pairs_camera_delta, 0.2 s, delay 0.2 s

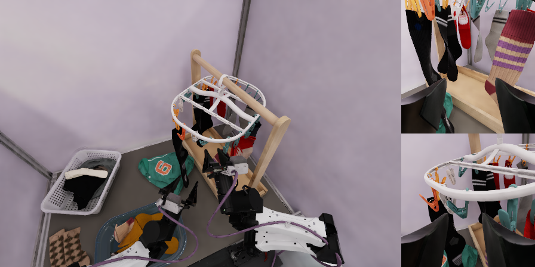R 44 63 612, -17 -92 34, 95 -5 32, 43. L -50 182 667, 35 -89 30, 93 29 -24, 66. Camera 916, 0 -68 -73

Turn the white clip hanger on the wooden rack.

R: position x=-3 y=+18 z=+12 rotation rx=-0.5 ry=-2.2 rz=-7.4 grip=+4 | L: position x=+24 y=-11 z=-1 rotation rx=+2.7 ry=+0.4 rz=-1.7 grip=+1
